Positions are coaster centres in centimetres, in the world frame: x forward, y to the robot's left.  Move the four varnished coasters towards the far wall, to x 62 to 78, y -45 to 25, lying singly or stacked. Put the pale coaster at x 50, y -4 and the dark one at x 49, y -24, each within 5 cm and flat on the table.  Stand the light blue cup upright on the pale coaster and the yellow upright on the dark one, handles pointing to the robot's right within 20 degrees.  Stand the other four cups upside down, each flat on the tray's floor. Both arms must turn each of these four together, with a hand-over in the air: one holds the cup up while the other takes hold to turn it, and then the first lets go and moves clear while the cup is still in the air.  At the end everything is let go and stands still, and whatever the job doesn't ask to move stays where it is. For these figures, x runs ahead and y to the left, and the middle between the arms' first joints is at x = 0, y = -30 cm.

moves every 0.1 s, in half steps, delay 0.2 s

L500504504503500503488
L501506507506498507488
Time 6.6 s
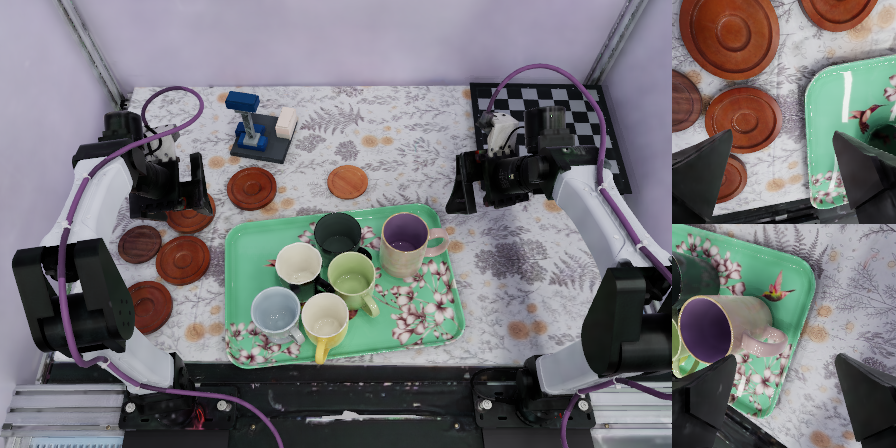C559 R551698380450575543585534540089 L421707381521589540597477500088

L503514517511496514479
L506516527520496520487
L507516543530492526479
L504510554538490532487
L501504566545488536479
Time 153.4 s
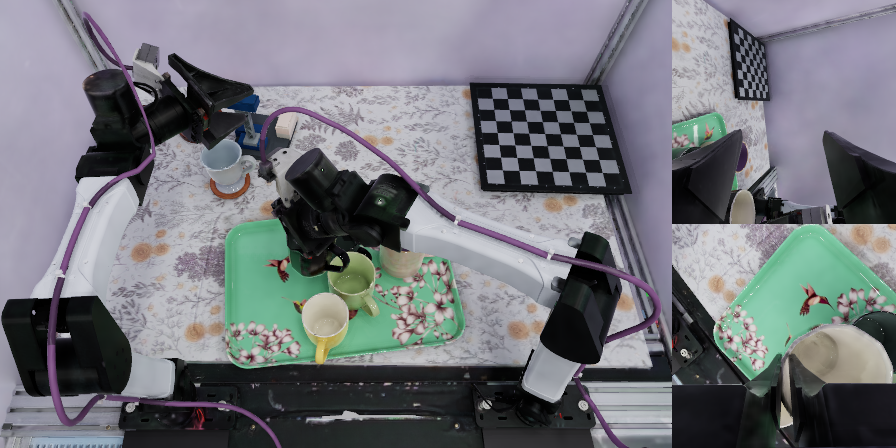C559 R474683351437570533561519577007 L457649396568513572531406488071

R539352531495506579493
R534344526496504582493
R532344521496502582493 L505500494503502497507
R534348517496500582493 L510500487504504495507
R537352515497498580493 L523502469511508490509
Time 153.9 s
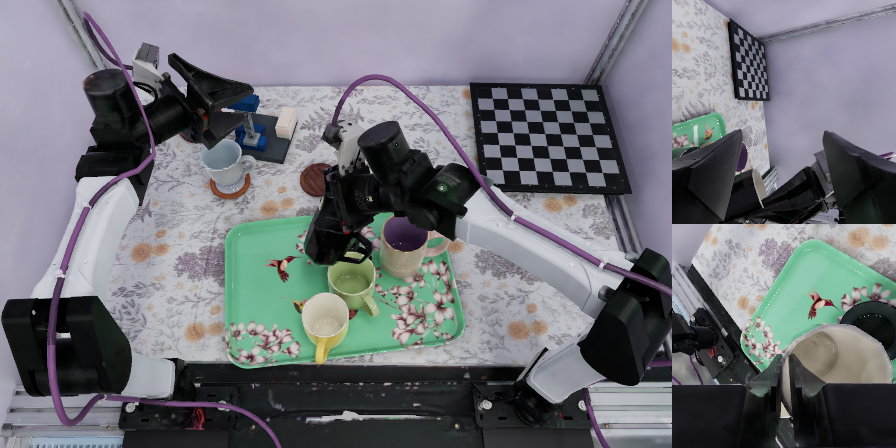C559 R486676359423555532560547564007 L457649396568513572531406488072

R541350512500498579493 L534508449514512482505
R542346508502498578493 L550512424520518476507
R544344504504498579493 L561496409528524471500
R529358493511494564493 L548480427526520477500
R531362490512494560493 L544474430529518476500
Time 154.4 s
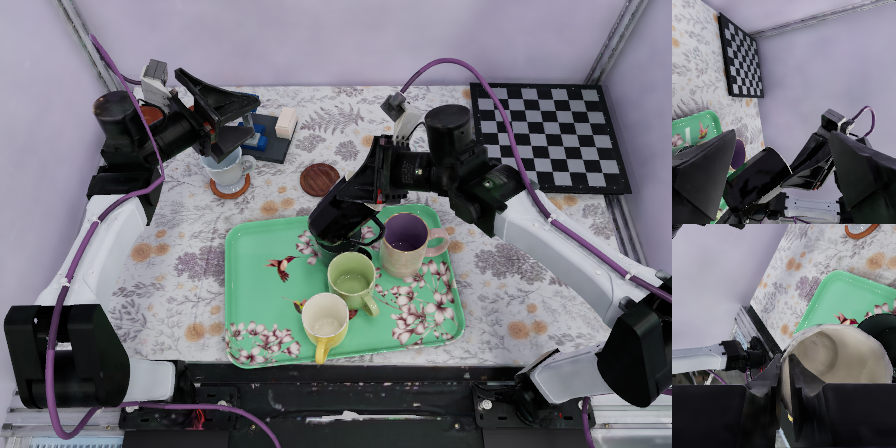C559 R495666366411532534546574549007 L461653391571506570525405482084

R532366488515494555493 L540476435526516477500
R538374489514496552493 L540490430523516478500
R540380489514498548493 L535490437521514479500
R533386484518498543493 L526486446520510480500
R530392478519498537493 L521488453516508483500
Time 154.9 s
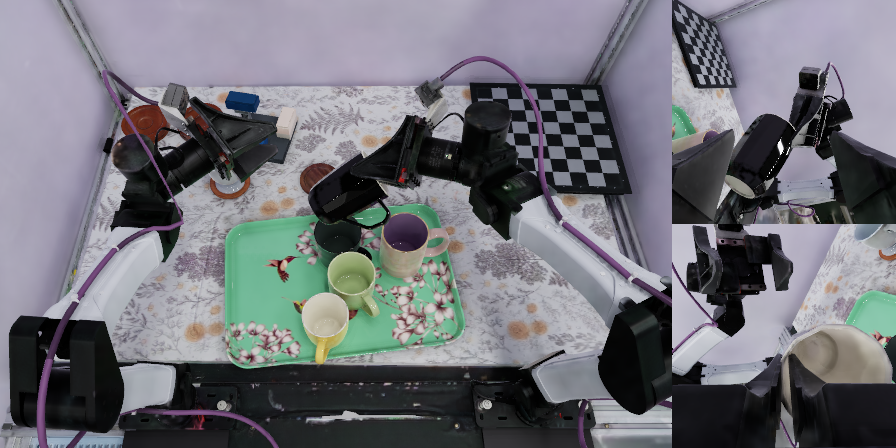C559 R500656371407512536527588540007 L470652381578488561511406468085

R527400475520498533493 L516490459513506486500
R526406477522498530493 L511492466510504487500
R524412476523500526493 L508496473506502487500
R526416477522500523493 L508500473505502489500
R525420478522502523493 L508504473502502490500
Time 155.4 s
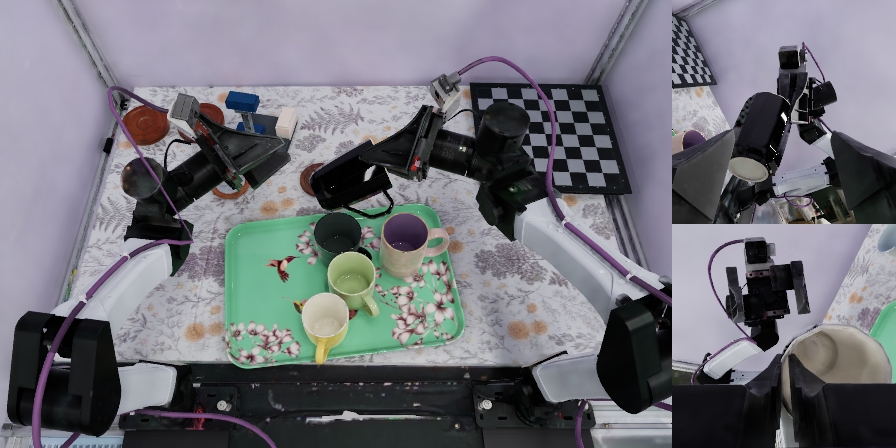C559 R503651372407501536514592535007 L474650374580477555502409458085

R527422479521502522493 L510508474502502490500
R525426478522502519493 L505508478500502491500
R521428477523502517493 L503506484499500493500
R518432475525502513493 L499506488496498494500
R516434474525502513493 L499510493494498493500
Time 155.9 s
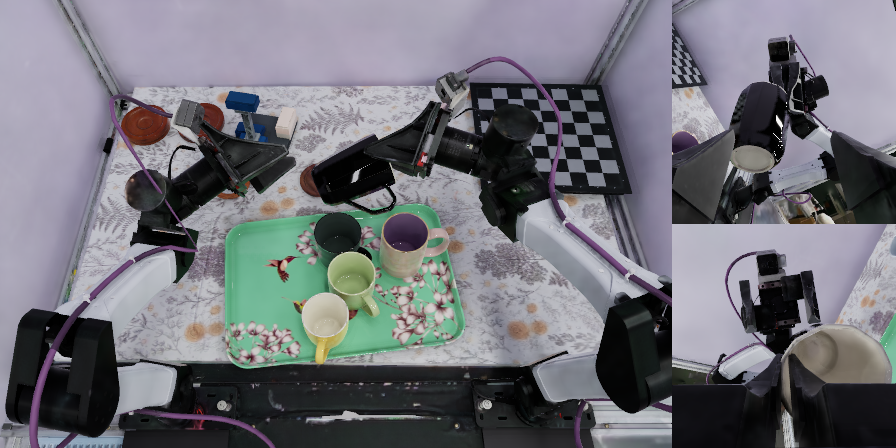C559 R505648373407496537509594534007 L476649371581472552498411454085

R516438474524502511493 L499512493494498495500
R516438474524502511493 L500512491494500495500
R514442478524502511493 L499512493493500497500
R512454483520502509493 L500502496
R507474494513502506493 L500498496
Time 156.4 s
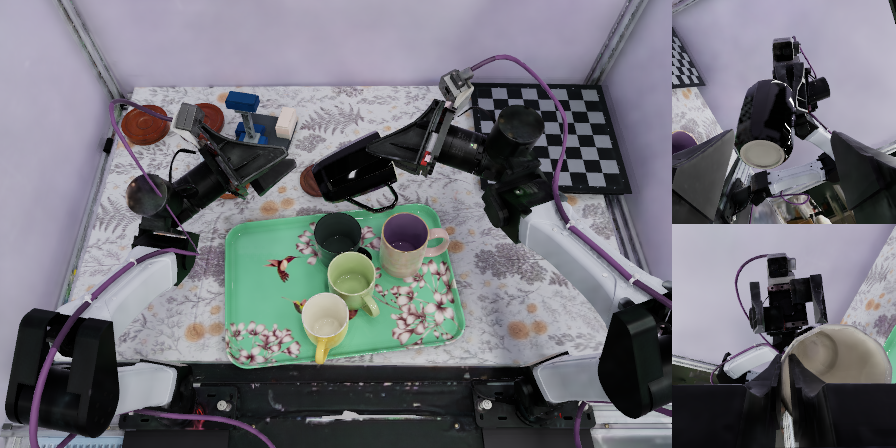C559 R506644371407492537507593537007 L476651371580471552497410456085

R501496503
R499508506
R499510508
R499508508
R499506506
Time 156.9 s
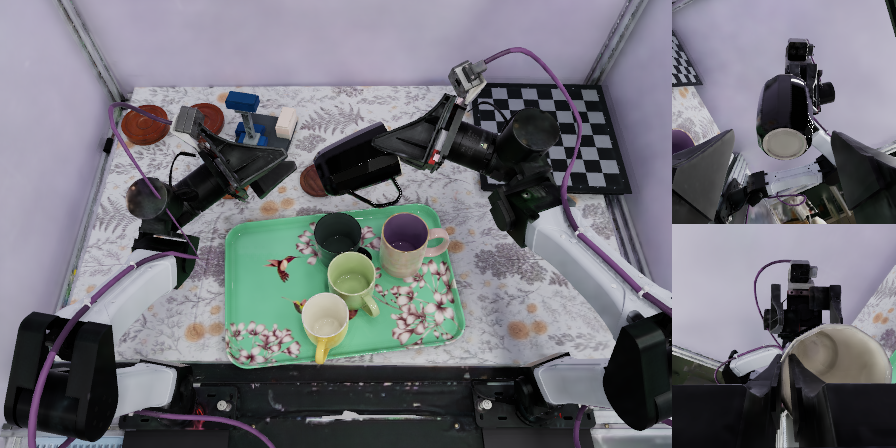C559 R507639369408485536503589545007 L476650370580471553496410456085

R499506506
R499506506
R499506506
R499506506
R499506506
R499504506
R500504504
hold
L511498500502500501500
L522496501502502501500
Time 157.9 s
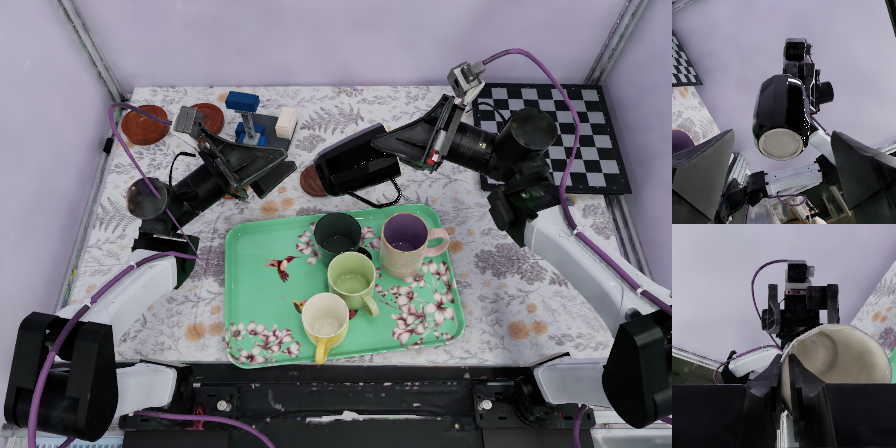C559 R507640369408486536504590544007 L476650370580471553496410456085

L543492506504502502500
L557488515505502504500
L568482528
L571474538505496502500
L557472539504492500500
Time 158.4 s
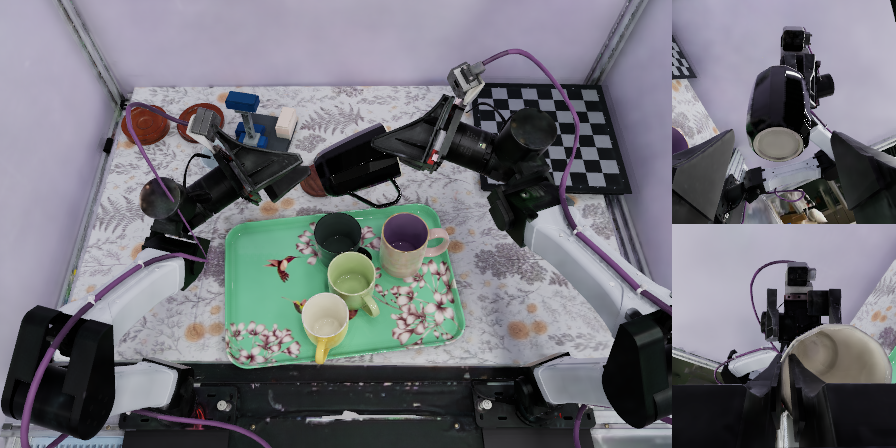C559 R507640370408486536504590543007 L483651368582471549494410457085

L543478537504490502500
L522482530504490502500
L511482525504492502500
L508486512504494500500
L510492502504496500500
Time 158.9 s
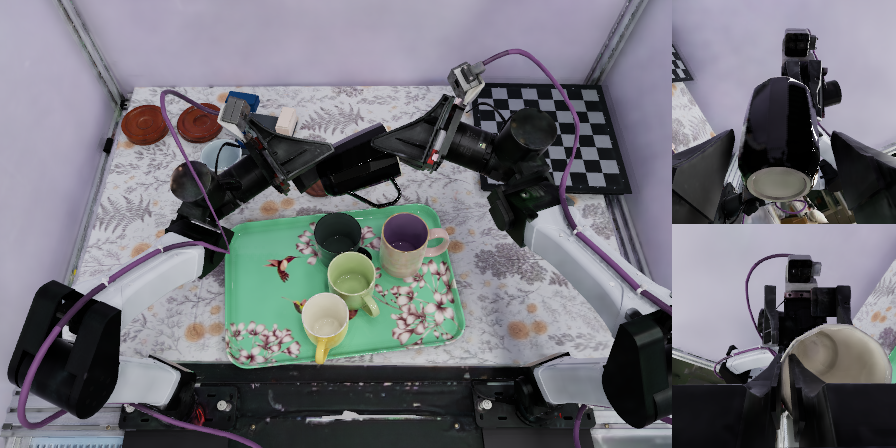C559 R507640370408486537504590543007 L492649372582472549495410457085

L515498487504496500500
L515506476506496501500
L515512467504496502500
L512510464506496501500
L507498475509496500500
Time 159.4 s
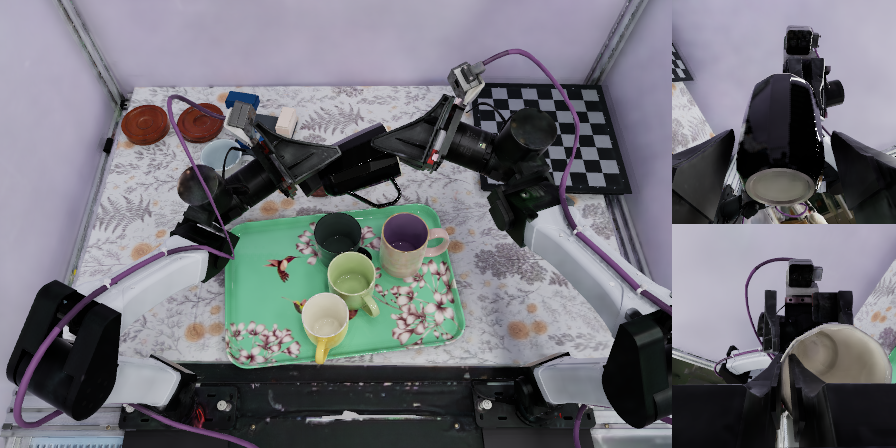C559 R507640370408486537504590543007 L495651370582473550496410458085

L506498481509496500500
L505496485507494499500
L504494486507496499500
L506486492509496500500
L508482501509496500500
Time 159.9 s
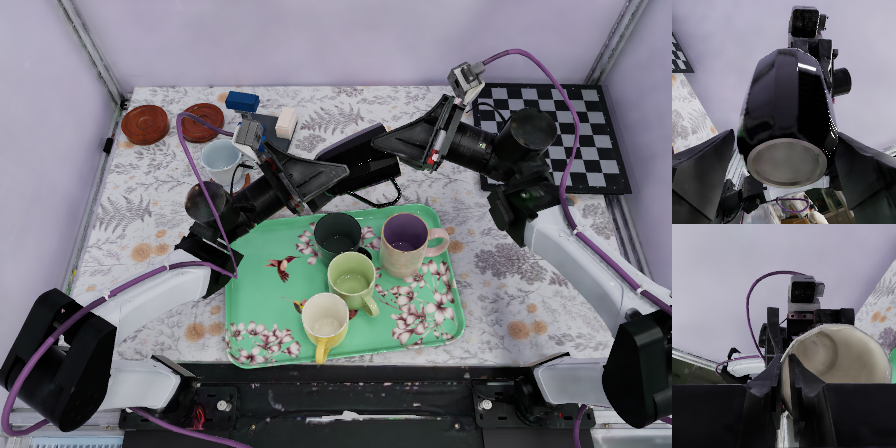C559 R507640370408486537504590543007 L497654364582474550496409458085

L513484506507496499500
L511484505507498499500
L511482509507498499500
L514480513507498499500
L512478512507498499500
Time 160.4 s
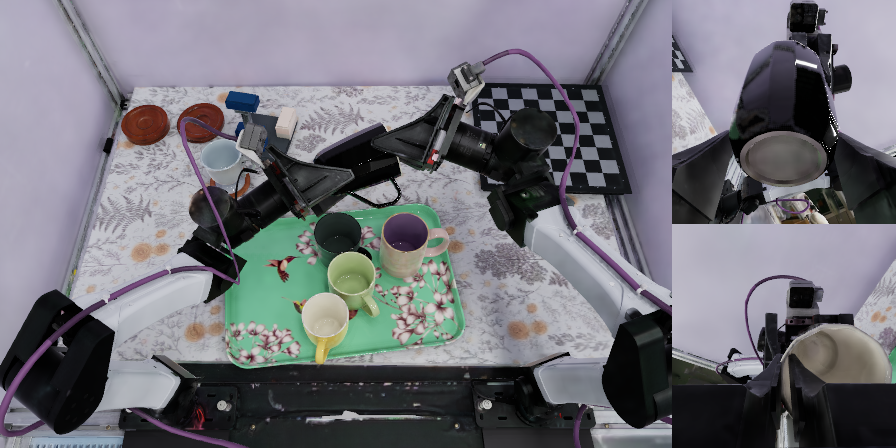C559 R507640370408486537504590543007 L499654363582473551496409458085

L511474509510498498500
L507472510510498498500
L505474509510498498500
L505472509510498498500
L505474509510498498500
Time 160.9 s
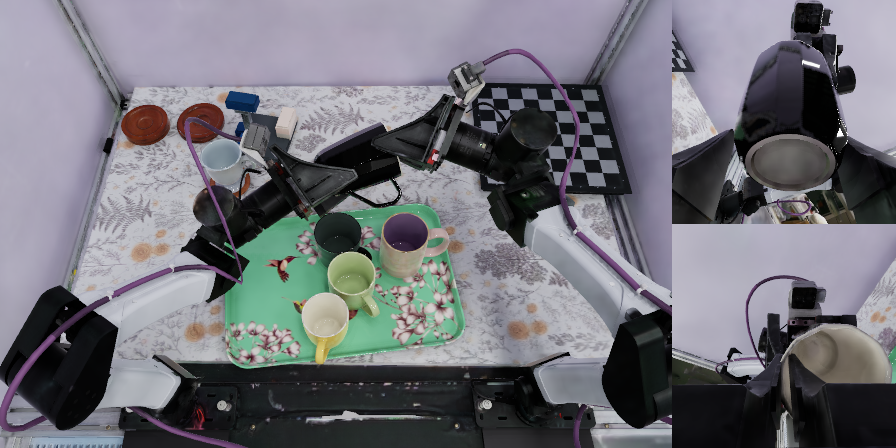C559 R507640370408486537504590544007 L500655364582474551497409458085

L504476506507498499460
L501484503505500498460
L500492500503500499460
L500492500503500499460
L500492500503500499460
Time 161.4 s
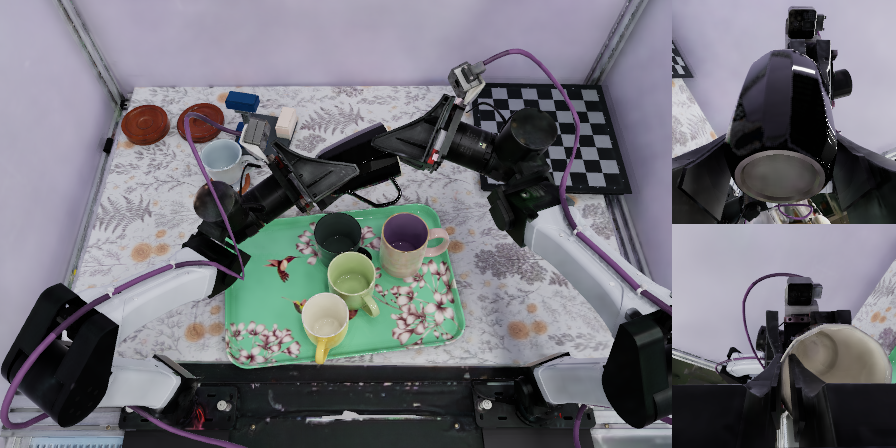C559 R507640370408486537504590543007 L500653365581472551497410456076

L500492500
L501492498
L501494498
L501494498
L500494500
L501494498
L501494498
L501494498
L499494497
L499496497
L499496497
L499496497
L499496497
L499496497
R498500499498500499527 L500496500
R500502500498500499527 L498496499
R500500500498500499524 L498496499
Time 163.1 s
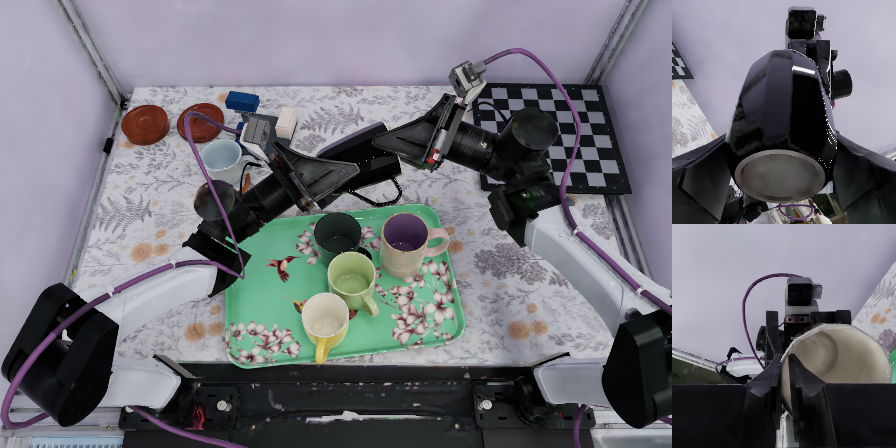C559 R507639370408486537504590544008 L501652365581472551497411455076

L497496501
R498504499 L495494502
R498504499 L495494502
L497496503
R508504497 L497494501
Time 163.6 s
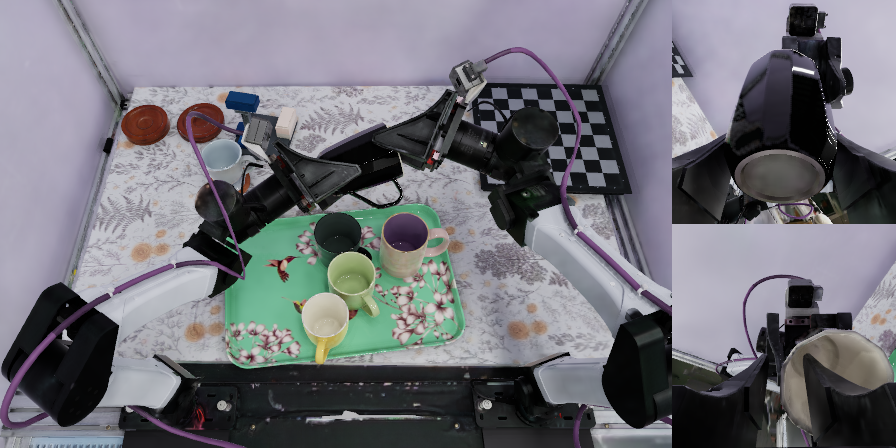C559 R507639370408486537504590544033 L501652365582472550497410456076

R513504495 L497494501
R535508485 L498496499
R554516476 L498494499
R577530471496498494500 L498496499
R584542465495496491500 L496498498502500501490
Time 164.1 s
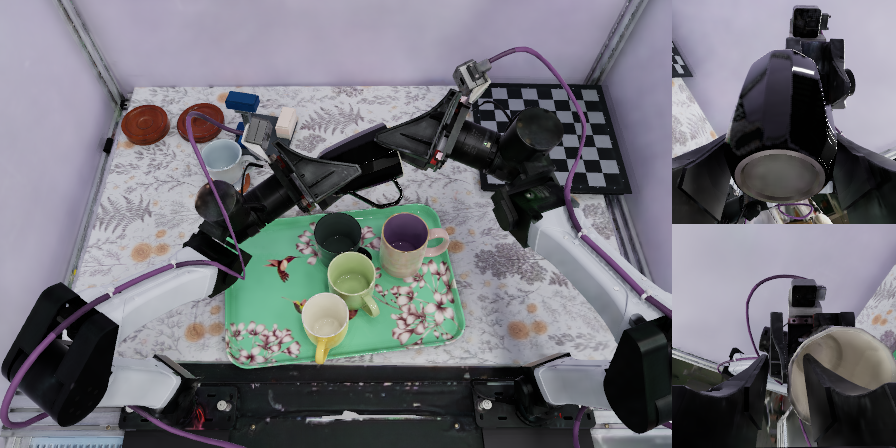C559 R509638369409485538504589545033 L501652365582472550497410456076

R562540469493492490500
R554554476489494480500 L491506500499500508490
R551566484484496471500 L484514502495500515490
R557578495481502459500 L472528503489498530490
R557574499483504451500 L462538501484498541490
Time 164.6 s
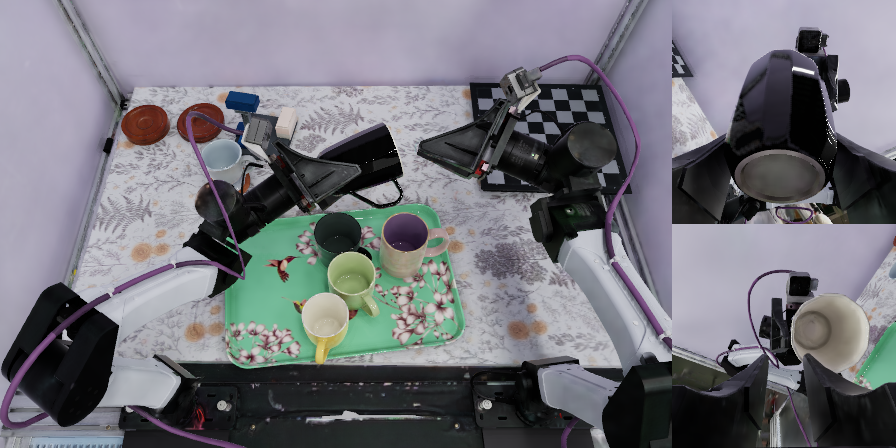C559 R524639365410488541509588546033 L501653365582473551498410456076

R553572500483504444500 L459552499480498550490
R553584500480504443500 L458568496476500557490
R556602503473506442500 L460588497470502561490
R559612505471508443500 L458602496467502564490
R562610504472512441500 L456606491464502565490
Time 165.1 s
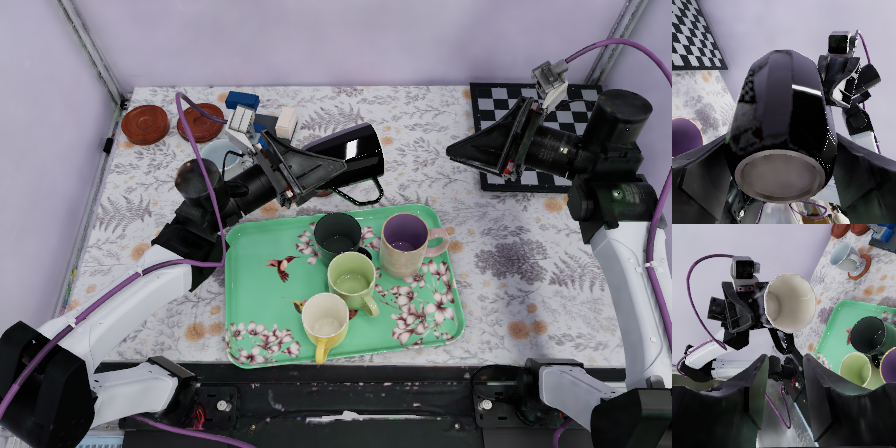C559 R535643367414514549537583541033 L494654367583492556518410460076

R565600503476512441500 L452602485465504563490
R565590503478512442500 L451596482465504563490
R568586504478512442500 L448596483466504561490
R569584507478512442500 L447602485463502562490
R571580508480512443500 L443608485462500564490
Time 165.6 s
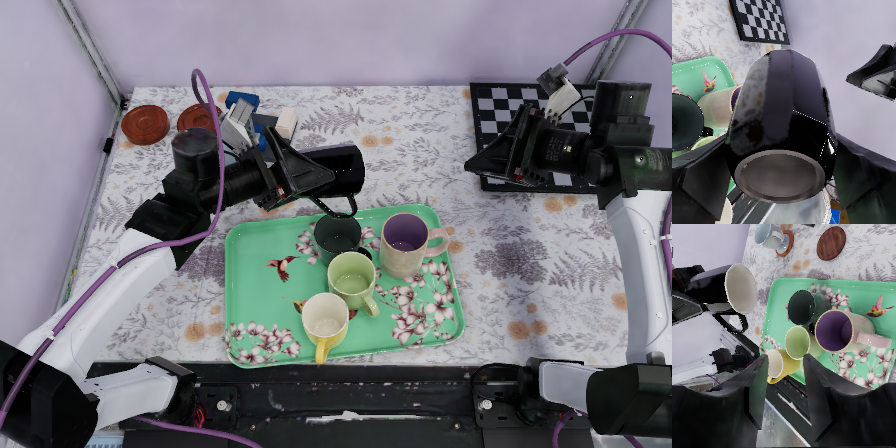C559 R545655369430546554567569528033 L486663368578527556548417473076

R571576508480514441500 L440608482460500565490
R569574507482512442500 L438600481462500564490
R568570509482512442500 L437594478463500562490
R568568511481512443500 L435594478463500562490
R569566513481514443500 L435592473461500562490
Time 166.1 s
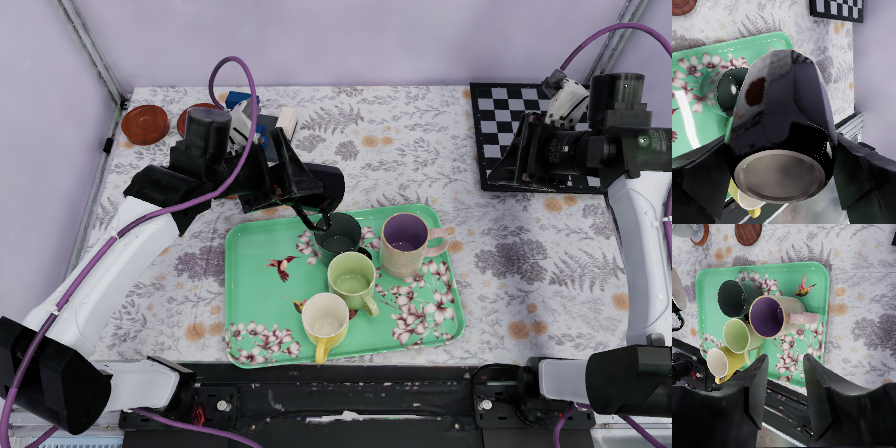C559 R557666371456570556589544514033 L478674370562559552575435485076

R569566513481514443500 L434590471461500562490
R562558513484512447500 L433586468461500562490
R557552510486510452500 L434584466461500562490
R545544507488508464500 L436580462460502561490
R532538506490506474500 L437580459459502563490
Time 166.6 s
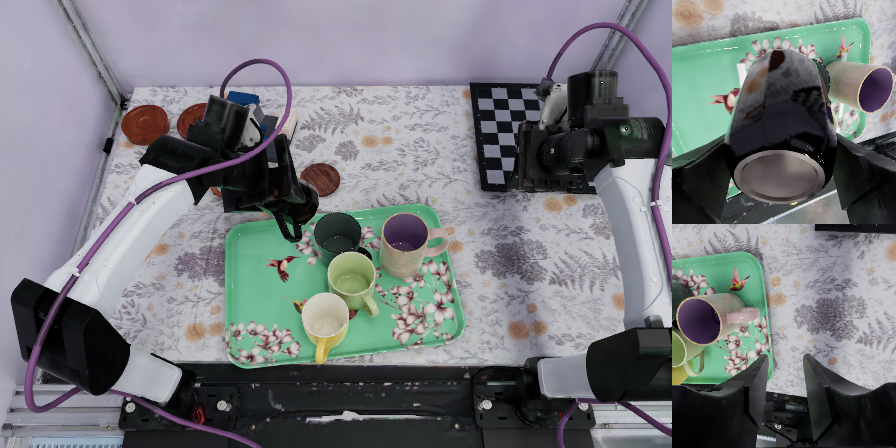C559 R568674373486584553599514504033 L468685373536581546592461496076

R521536503489502484500 L440590458461502557490
R510534502489500491500 L444592453465500550490
R504534502489498495500 L454578451469502539490
R501534503488496497500 L461576450472502529490
R499534502490496498500 L467578446472504523490
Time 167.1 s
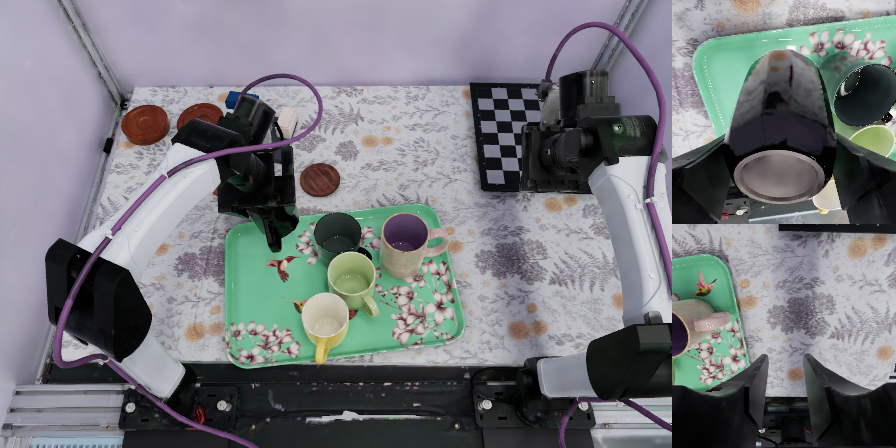C559 R573675374499585553600501499033 L462695375512592537599487501076

R499532502490496498500 L470582445471504520490
R498530499490496498500 L475578449473504516490
R499518502494498499500 L479570453476504515490
R499508502 L479560453476504514490
L479558453476504514490
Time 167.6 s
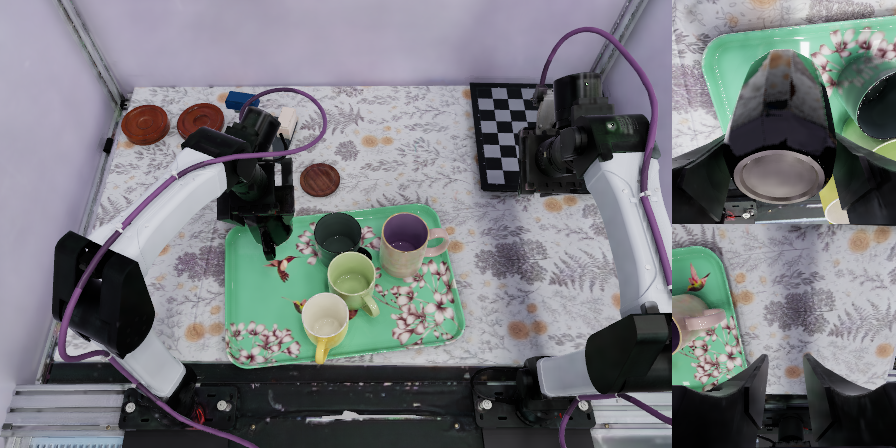C559 R573679373500587549600500500033 L460702374506594534600493502076

L478558451476504514490
L479562449476504515490
L477564448476504515490
L479558449476504515490
L479552449475504513490
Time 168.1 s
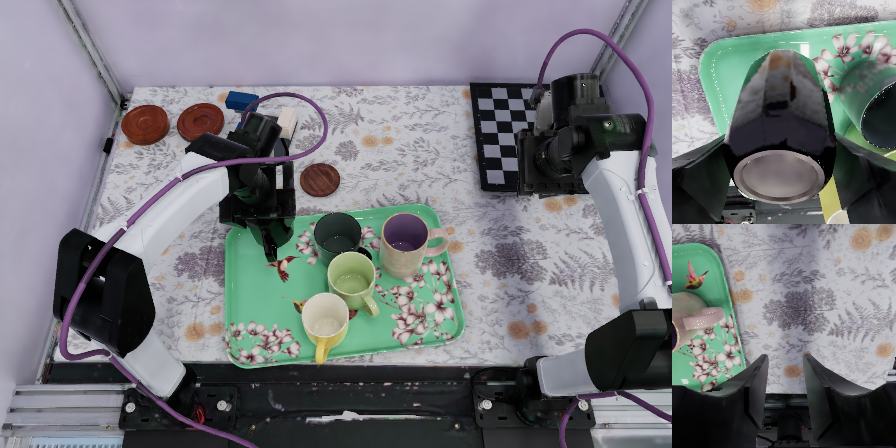C559 R573680374500588548600500501033 L460705374506593535600493502076

L479546449475504513490
L478544446475504513490
L479544444475504513490
L479544444475504513490
L479540449476504514490
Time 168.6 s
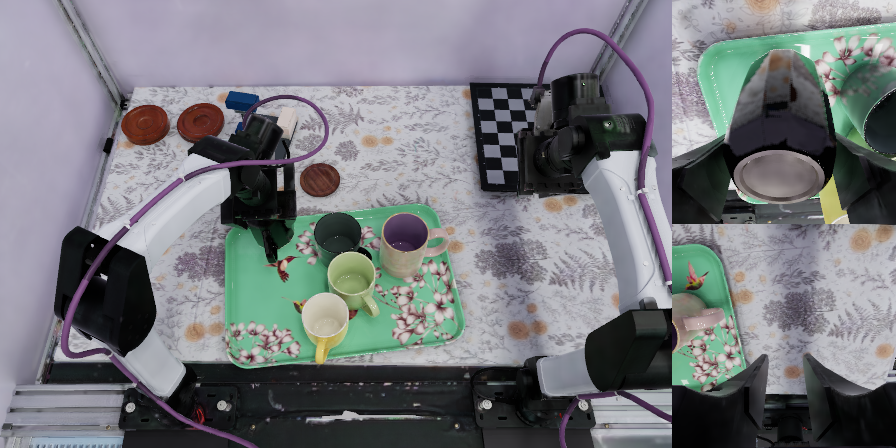C559 R573680374500588548600500501033 L460706375505593535600494502076

L483526460480504511490
L487512470486502507490
L491502481492500503490
L494498489
L496498494
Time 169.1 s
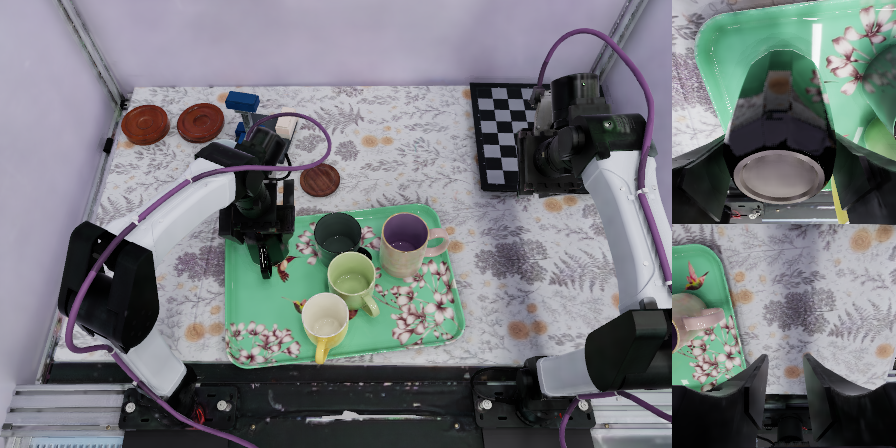C559 R573680374500588548600500501033 L458712369501597526600499501076

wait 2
L501496503
L501496503
L501496503
L501496503
L501496503
L501496503
L502496501
L502496501
L503504499
L502512496502500501490
L502524495
L504534495502500501490
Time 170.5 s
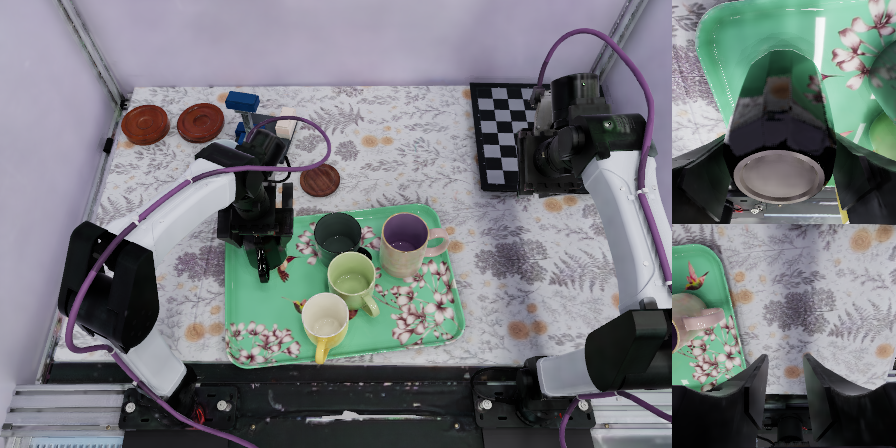C559 R573680374500588548600500501033 L457712367500597524600500501076

L506532501
L510528507506500501490
L510520511506498501490
L510516513506498501490
L506512511
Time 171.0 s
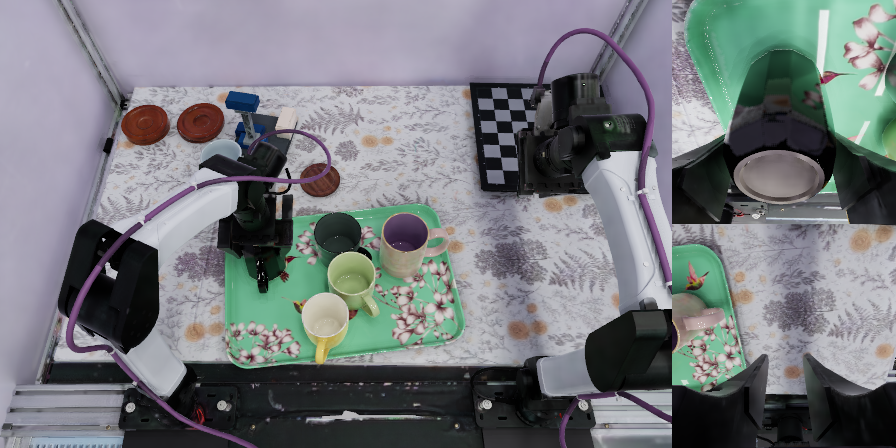C559 R573680374500588548600500501033 L456718365499598522600501500076

L503512508
L501510507
L502510505
L502510505504498502514
L502508505502498501514
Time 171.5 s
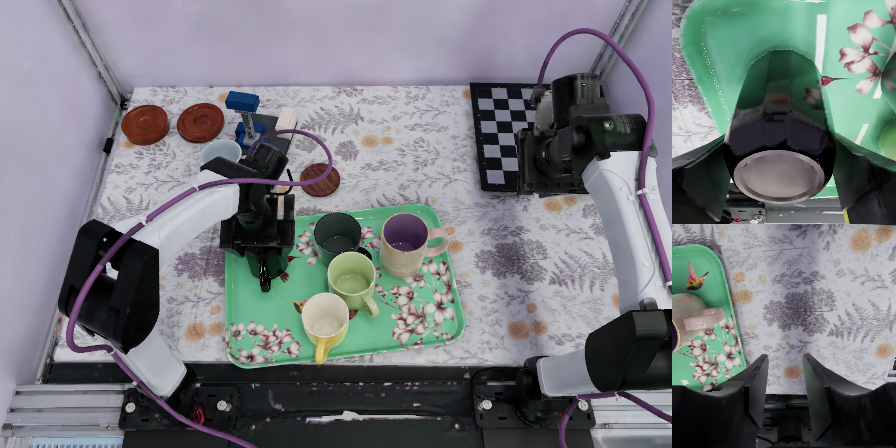C559 R573680374500588548600500501033 L457719366500597523600500500076

L501508503502498501513
L500506500
L499506497
L498506495
L496506494
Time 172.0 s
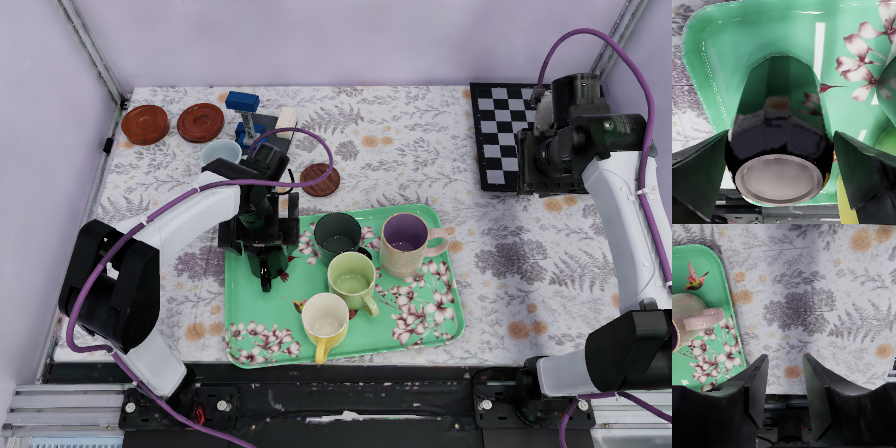C559 R573680374500588548600500501033 L458719367500596526600500501088

L498494495
L498482495
L497452497
L499422497
L500394504
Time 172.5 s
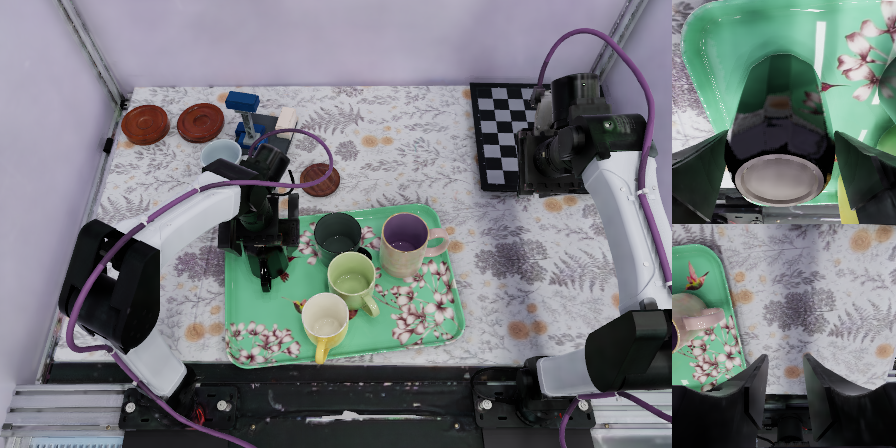C559 R573680374500588548600500501033 L457719366499597525600501501088

L501382503
L496400494
L493418486
L492446483
L493462486
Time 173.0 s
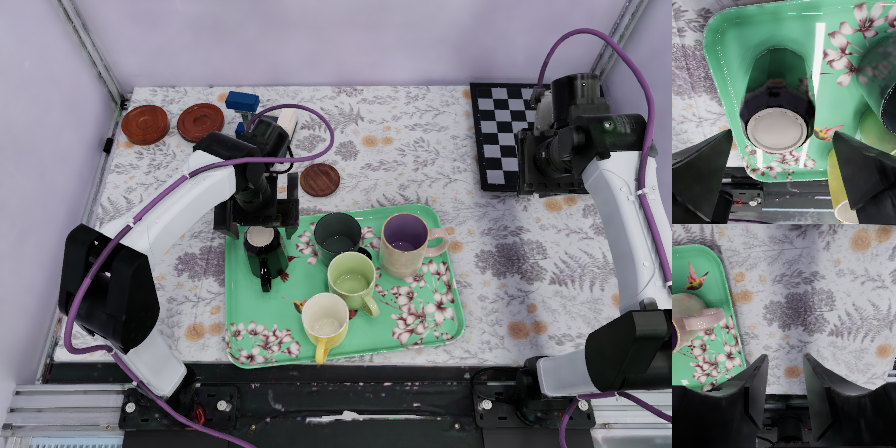C559 R573680374500588548600500501033 L458705369499597526600500501088

L495470491
L497470497
L500470500
L499472502
L500480500
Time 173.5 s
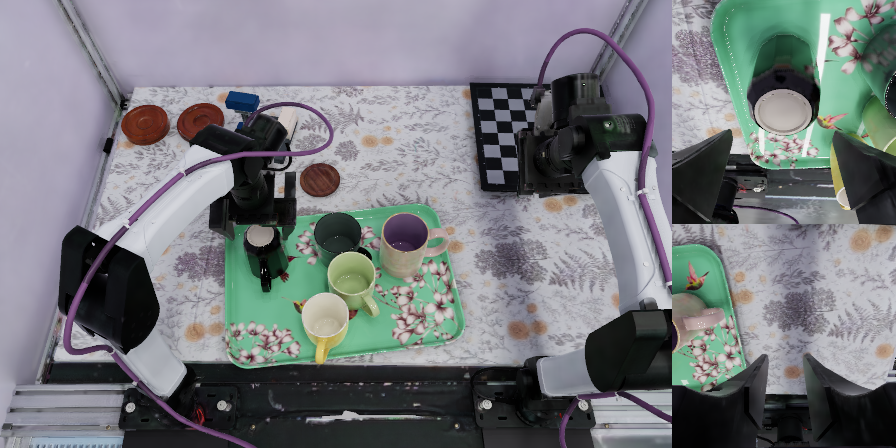C559 R573680374500588548600500501033 L457702367498597523600502501088

L498490499
hold
L499504502
L501504503
L501504503
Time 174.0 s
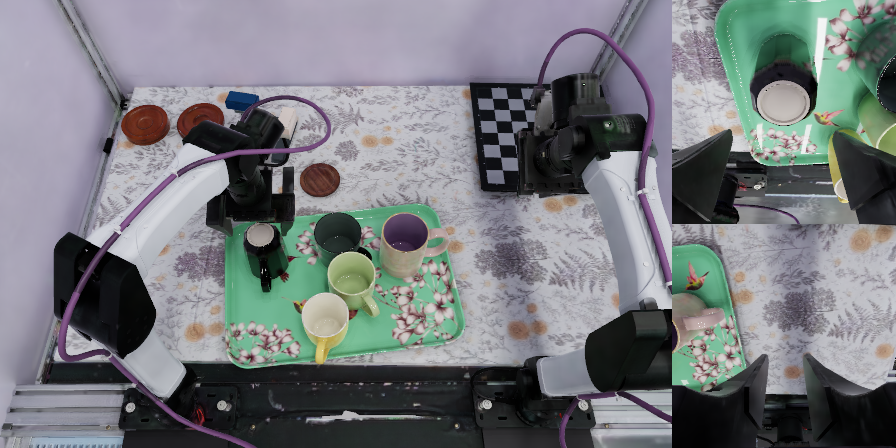C559 R573680374500588548600500501033 L457698366499597525600501501088

L501504503
L501504503
L501504503
L501504503
L501504503
L501504503
L507502499500506500494
L511502494501508498494
L520500485506518496489
L531496475510526492493
L542494460516538489489
L546490451519544487493
L551488450522548486489
